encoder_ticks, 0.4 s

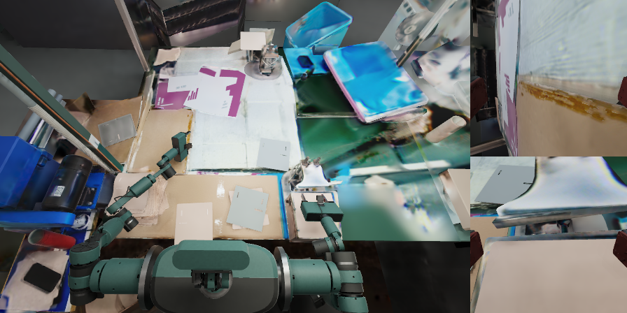R joints 89 -82 64 148 -16 -96 -159, 322 -420 203, 79 0 -61, -1 -100 -2, 86. L joints -120 -82 140 -61 8 21 38, 722 222 48, 80 -35 -49, -52 1 -85, 85. Camera 18 -36 1186, 46 -2 -89, 1 -100 2
3065,1115,2777,3736,1864,953,243,86,687,1114,3637,1353,2138,2292,2477,85

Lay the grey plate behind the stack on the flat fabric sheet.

3065,1115,2777,3736,1864,953,243,86,676,1075,3635,1381,2149,2312,2476,86
